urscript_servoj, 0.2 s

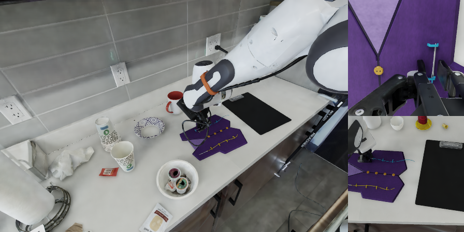R joints 30 41 -22 -104 22 141 89, 635 101 18, 0 0 -100, 100 -7 0, 22. Camera 159 500 631, 67 -35 -65, -51 -86 -6
servoj([0.5231, 0.7148, -0.3886, -1.8203, 0.3812, 2.4672, 1.5540])
rq_move(191)

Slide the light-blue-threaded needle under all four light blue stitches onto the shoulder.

rq_move(192)
